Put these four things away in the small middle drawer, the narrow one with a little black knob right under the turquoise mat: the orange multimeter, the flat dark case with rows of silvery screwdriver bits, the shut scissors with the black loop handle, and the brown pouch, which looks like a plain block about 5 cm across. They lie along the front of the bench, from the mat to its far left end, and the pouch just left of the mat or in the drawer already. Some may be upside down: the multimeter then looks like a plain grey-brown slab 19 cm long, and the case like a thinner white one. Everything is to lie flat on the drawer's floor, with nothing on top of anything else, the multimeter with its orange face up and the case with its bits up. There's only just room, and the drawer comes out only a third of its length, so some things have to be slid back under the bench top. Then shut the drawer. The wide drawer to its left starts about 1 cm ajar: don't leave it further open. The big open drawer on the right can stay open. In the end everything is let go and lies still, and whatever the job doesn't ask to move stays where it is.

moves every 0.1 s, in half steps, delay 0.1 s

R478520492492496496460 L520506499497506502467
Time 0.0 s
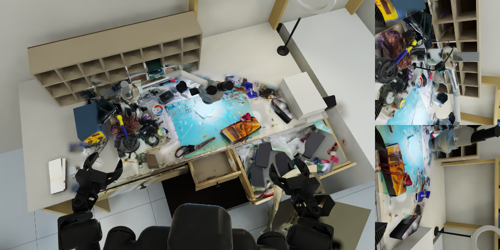C566 R598757328479527594598500521095e585778204 L427759334528528592596500471095e429778208

R456540484483490495460 L540510499494514505467
R444548478479486493460 L550514499492518506471
R465530485488492494470e532474469 L531508501494510505485e458480495
R465530485488492494486e535470470 L533510499494510505500e455478498
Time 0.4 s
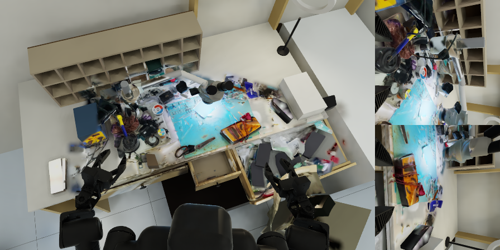C566 R589764325475537589596499528051e588775201 L435760334535533588593501463062e424776209

R458544480482490494494 L537516499492514506500
R444548478481488495500 L548518500492518506500
R462530484489492496500 L531508501495510504500
R465532485491492495500e529476485 L532510502495510504500
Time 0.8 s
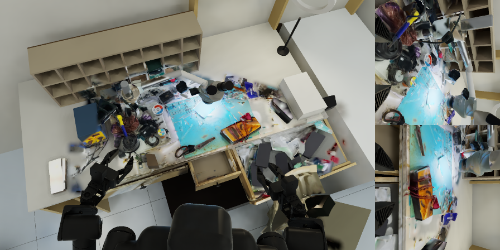C566 R582772321471548583594499534046e594771198 L442763334541538583589503455062e416773211

R458544482486492496500e536474487 L544512501494514505500e460486524
R446554477483490495500 L552516502492518506500e454482532
R465534485489494496500 L530512502494510505500
R465534485490494497500 L531512503494510505500
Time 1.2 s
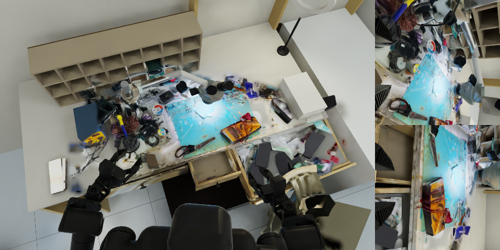C566 R574781318469556577592499538046e599768196 L450766334547544577585504447062e410771216

R459544484490494497500 L542516505494514505500
R451556477490494497500e523478487 L551518506492518506500e461484541
R468538485493496498500e524478491 L531514503495510504500e470484526
R471544482492496499500 L529514505497510505500
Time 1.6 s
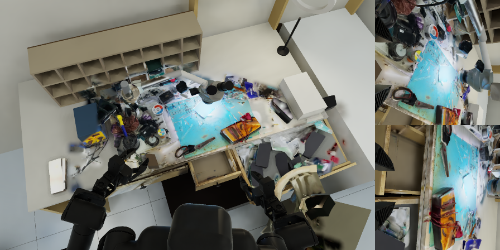C566 R567789315468561573591499541046e601765195 L458769335551548571579505439062e405770224

R466552483494498499500 L542522505492514506500
R456564476493498501500 L551524506492518506500
R471544482493498501500 L531512506495510504500e476484534
R472544484 L531516506495510504500e476480537
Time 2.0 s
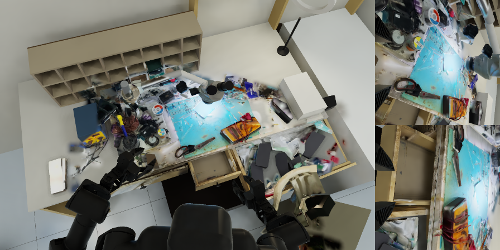C566 R560798312468563570591500542046e603762192 L466773336556554563573504432062e401767232

R469554487 L539522510494514505500
R458570477496502501500 L549526510492516506500
R473546483e510490497 L532516508495510504500
R471544482e510492500 L532516508495510504500
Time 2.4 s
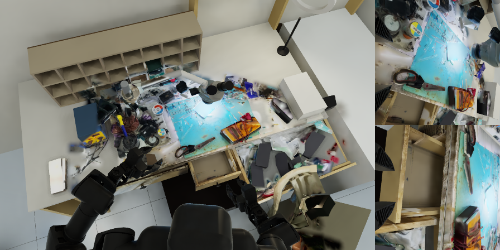C566 R555808310469564570592500540046e603761191 L473777337559558556567504426062e397764241

R470554485 L539526510494512505500e486478552
R461570477497502502500 L546530512493514508500e487476561
R476546483 L527518509497510505500
R478546495 L533520509495512504500
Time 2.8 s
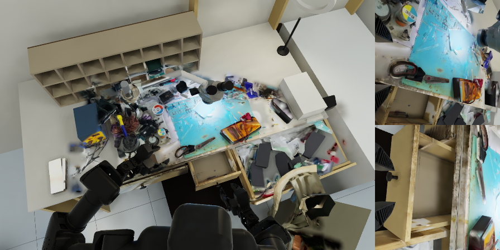C566 R549818307469564571592500539046e603762191 L480782339561562549560503420062e396762251

R479550509 L538528513494512505500
R476552509 L541528513494512505500
R484532505 L527516509497508502500
R489522509 L521514507497506502500
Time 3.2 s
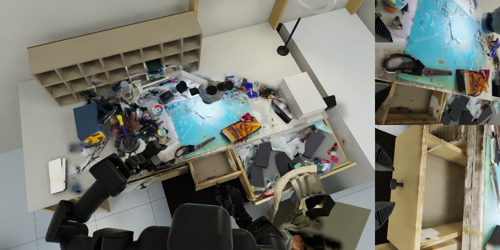C566 R545826309470564571592500539046e600765193 L487787341563566542554502416062e398761259

R493520513 L522516508497508502500e502490529
R494518515 L523516507497508502500e502488529
R494516512 L515512506497506502500
R496512511 L514510504
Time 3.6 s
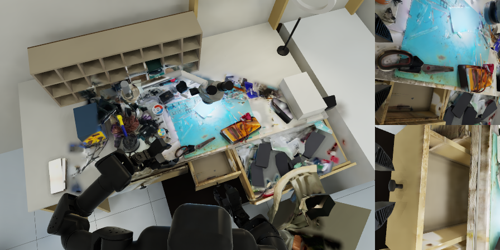C566 R544830311470564571592500539046e599767196 L491790342563568537550501413062e399760264

R496510508 L512508506498502501500
R496508508 L512506503498504501500
R495508507 L510506503
R497508505 L510506503498502501500
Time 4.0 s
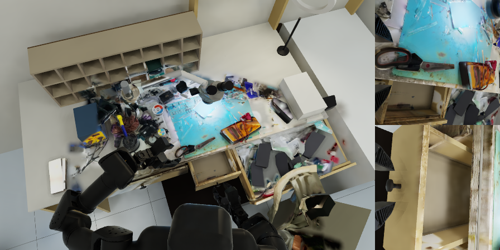C566 R544832313470564571592500539046e598769197 L493791343563569535548500413062e400760266

R497508505 L511506504e501492514
R498504504 L505504503e497490510
hold
hold
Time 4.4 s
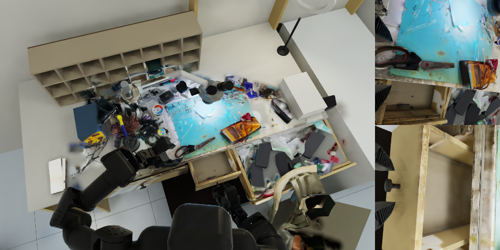C566 R543833313470564571592500539046e598769198 L494792343563569535548500412062e400759268

hold
hold
R497500502500500500460
R495502504500500500460
R497502505500500500464 L509516511500504500500
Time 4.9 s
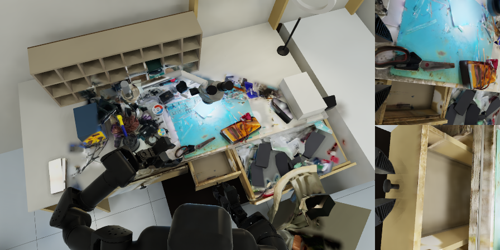C566 R543832314470564571592500539017e598770198 L494792343563569535548500412062e401759268

R498502504499500498484 L517532522
R498502501499500498483 L520540525498506501500
R499502498500500500483 L523534520
L515522516
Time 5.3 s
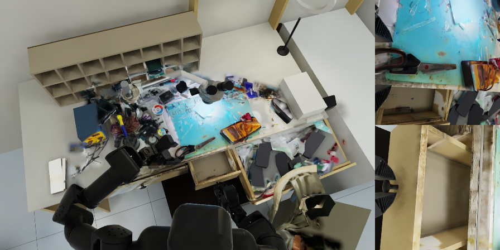C566 R543832315470564571592500539018e597770199 L497798348564569533545500411062e403760271

R502502493 L516518508
R503502488 L516516508
R504502486 L517516505
R503502488 L512512506
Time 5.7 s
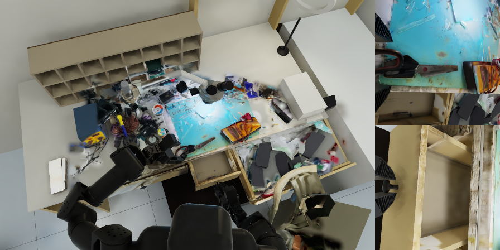C566 R543832313470564571592500539018e598770198 L500802350564570532545500411062e405761272

R503502490 L511510504
R503502488 L507504502
R504502486 L504500502
R505502483 L501498502
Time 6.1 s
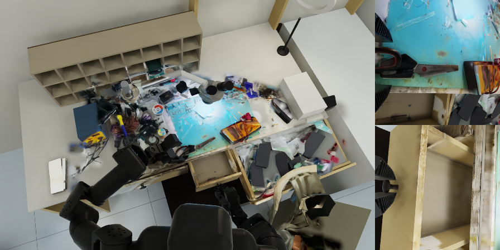C566 R544832312470564571592500539018e598768196 L501803351564570532545500411062e406761273

R505502483
R503502490
R501502494
R502502496
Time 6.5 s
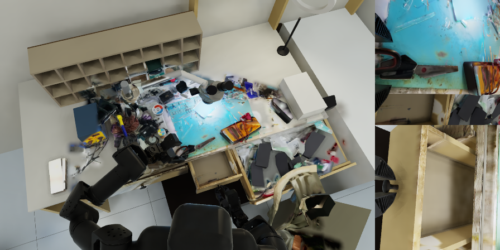C566 R544832310470564571592500539018e599767195 L502803351564569532545500411062e406761273

R502502496
R499502496
R499502496
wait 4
R500502497500500500540 L500500500500500500460
R500502500500500500540 L500500500500500500460
R501500502500500500540 L500500500500500500460
R501496504502500499540 L499504498500500500464
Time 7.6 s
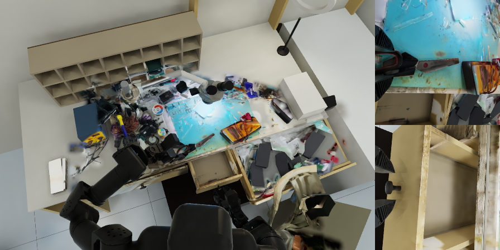C566 R544833309470564570592500539053e599767195 L502802351565569532545500410034e406761273

R501496504502500499540 L499506498500500500467
R501496504500502500531 L499506498498500501467
R500496503500502500518 L496508498498500501470
R500496503501500502507 L497514492497500502484
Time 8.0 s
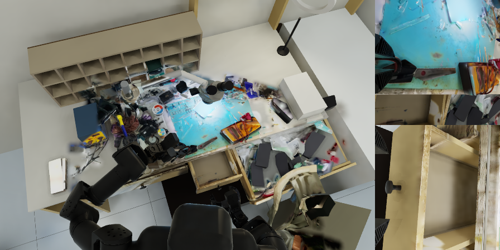C566 R544833309470564570592500539093e599767195 L502802351565568533544501410000e406761273

L498508497
L496508498
L496508498
L496508498
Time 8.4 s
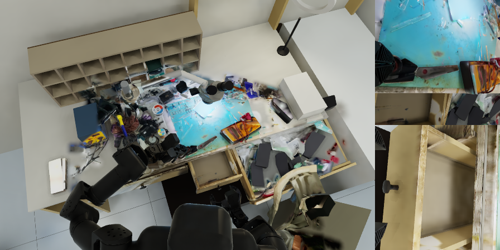C566 R544832310470564571592500539095e599766194 L502802351565568533544501410000e406762273

R506474488499500498500 L496508498
R513448477496498498500 L495508497
R509448483 L495508497
R514444499495494497500 L496508498
R518438506491492495500 L496508498
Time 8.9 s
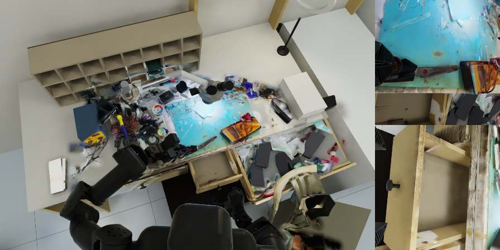C566 R546825305469569566591501541095e602764194 L502802351565568533544501410000e406762273

R522416524495490494500 L496508498
R511446517498494497500 L496508498
R520440538497486492500 L503478488494494502500
R525432544486474488500 L511448478492488503500
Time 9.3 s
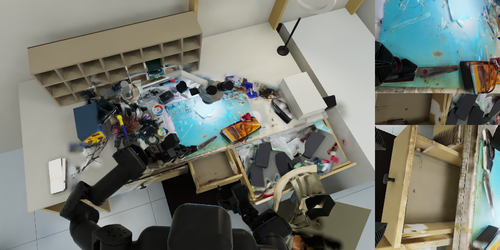C566 R549815307466575557587502549095e606767205 L502802350563570532546499411000e409763274

R535420577496468485500 L529442469492478503500
R532436579500468487500e576478657 L539454466491470505500
R524470550500482490500 L532476469492482499500
R524474550498480488500 L523480474491476502500e546510522
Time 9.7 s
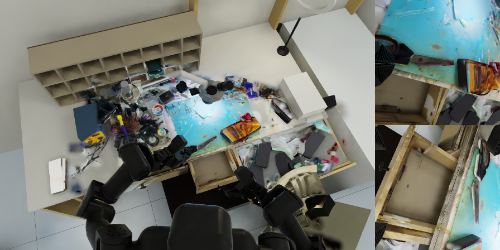C566 R555803319463580548576496565095e616767231 L507795343556575536559495419000e420769277

R519474549491468489500 L532478467488468504500
R523478545498482491500 L524484473489476506500e513488526
R519480543497480490500e552416566 L533478461485470507500e502478532
R517476548491470489500e557384585 L532480454482462509500
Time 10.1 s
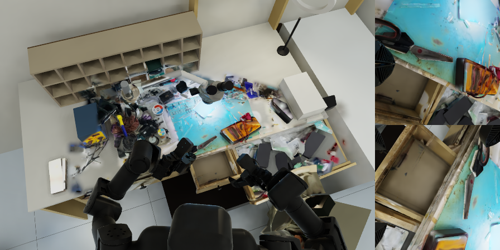C566 R556799326459584535562497578095e626755246 L513791338549577541571492430000e425769280

R530478548497482490500 L523492464488474507500
R521482542497480490500 L527492460488478507500e502482522
R517478548491470489500 L533482458487470506500e486448550
R528472564493466485500 L540480450488470507500
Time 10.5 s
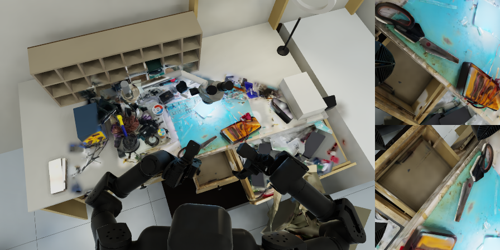C566 R562794336460588524546497589095e631739259 L519789329536584541585488449000e426762288

R526476561493466485500 L535482451487468510500
R522484559493466485500 L532484454487468510500e518346606
R517488560496464485500 L526484459489468512500e548344595
R515492557496464485500 L526486462489468512500
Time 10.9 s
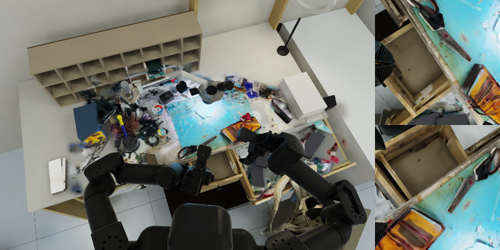C566 R566790348465593510521498598095e628731272 L527786319522590537596488473000e429740304

R515494554496466485500 L525488467490468510500
R511500552496466485500 L523492471489468509500e589404534
R510502554496466485500 L523492471489468509500e589418521
R507506553496466485500 L521494478489466509500
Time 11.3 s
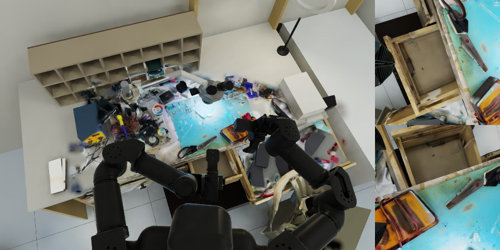C566 R567790358473596498494500600095e622728282 L532785311508595531600493498000e445721313

R508508552496466485500 L521496478488466507500
R507506531498480491500 L511498488492480503500e547462501
R504506527499484493500 L511498494495482504500e537468499
R502508529500478490500 L508498494494476505500
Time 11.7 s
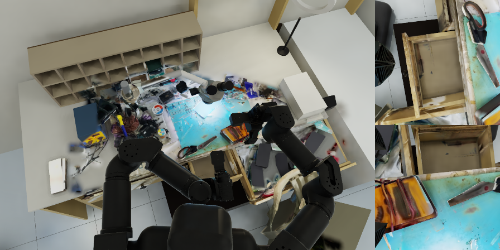C566 R568791366481598493476503597095e613727291 L535785308499597525599497516000e457714314

R500508528500480490500 L513500487491480505500
R504504517501490494500 L508500494494488502500
R504504515499490496500e481482518
R502504516498488494500e478480520 Le503484500
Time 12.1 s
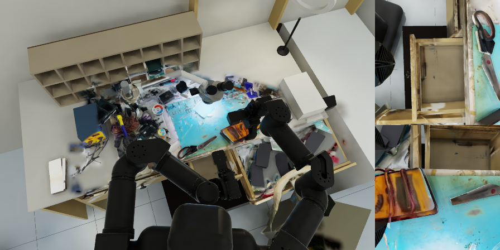C566 R568792370486599490465504594095e608726295 L536785306495598521597500525000e462713313

R502502516499490493500 Le503484500
R503502513499492496500 L500496503
R502504512499490496500
R502504512499492496500
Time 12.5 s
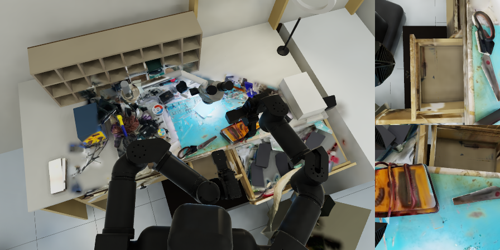C566 R568793373490599489459506591095e603724298 L536785306495598521597500526000e462712313

R502502512500492497500
R505502509500494497500
R504500505e494486505
Re498486504
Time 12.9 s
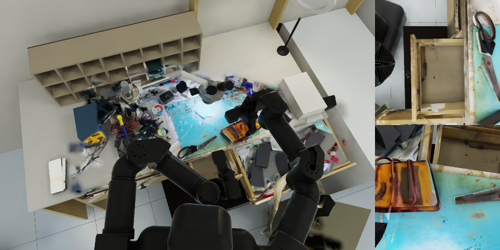C566 R568794374492599488456507589095e601723300 L536785306495598520597500526000e462712313

hold
hold
hold
hold
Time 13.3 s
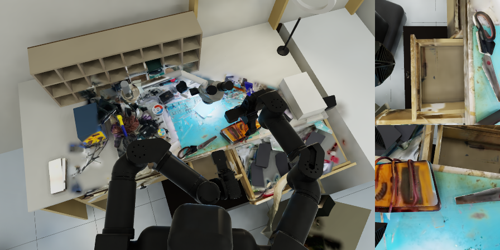C566 R568793374493599488455507589095e600722301 L536785306495598520597500526000e460711313

hold
L485500517508514497540
L471502534513530494540
L458504544516534495540
L460504542516534495540
L461506541515534496528
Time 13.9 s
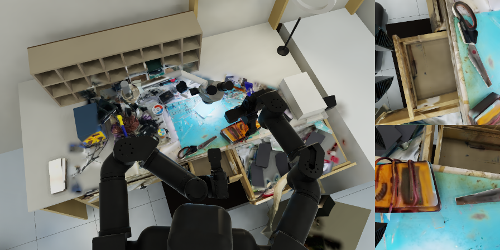C566 R568793374493599488455507589095e600722301 L530786313506595531600493502048e448708313

L460506542515534496517
R495516497e497494502 L460506542516534495506
R489534493497500500500e492500503 L458508544516532495500
R494538489 L457508542516532495500
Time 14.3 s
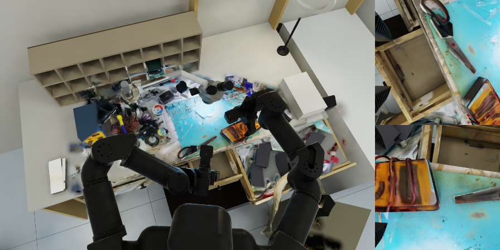C566 R567796374493599488455507589095e600722301 L524787322519590538596490475065e432703310

R495536494 L457508542515534496500
R499538493 L458510541515534496500
R499538493 L458510546516532495500
R499536493 L457514545516532495500
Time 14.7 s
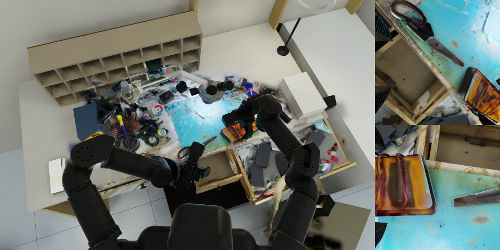C566 R566803373493599488455508589095e599724301 L517788329534584541586489450065e419700305

R499536493 L457514545515530496500
R499524493 L457514545515530496500
R499510496 L456512548516532495500e444518465
L457514542515528496500e451524467
